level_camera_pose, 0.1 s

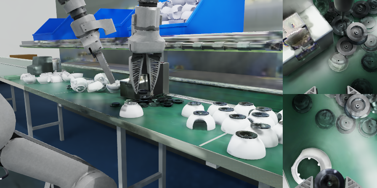R 4 137 764, -6 98 17, 95 0 31, 38. L -115 131 935, 39 91 13, 15 7 -99, 35. Camera 224, 0 20 98, 100 1 0
R501534441494598517595500531038 L471533484539591513515507401035

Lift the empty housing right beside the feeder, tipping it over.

R497534441495598517595500531034 L470532493538591518523509403027
